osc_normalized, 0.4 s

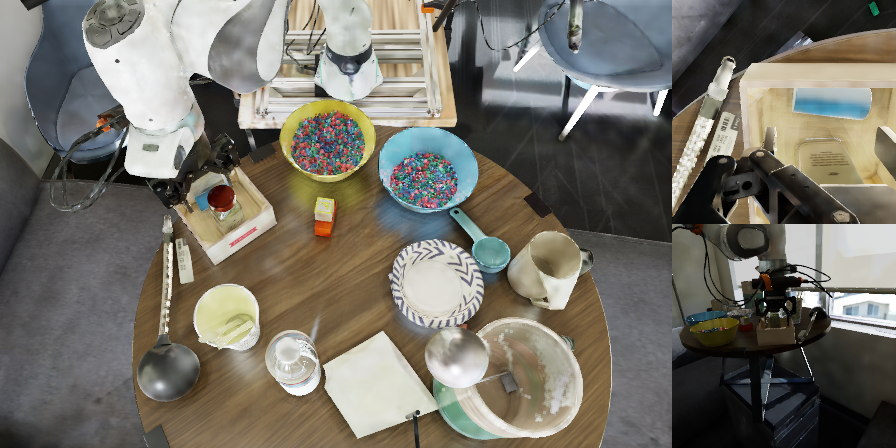R 513 -250 60, 4 3 -100, -61 79 0, 76. Camera 900 -31 719, -45 0 -89, 1 100 0

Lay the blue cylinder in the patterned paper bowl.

[-0.013, -0.006, 0.000, -0.001, 0.009, -0.004, -0.72]
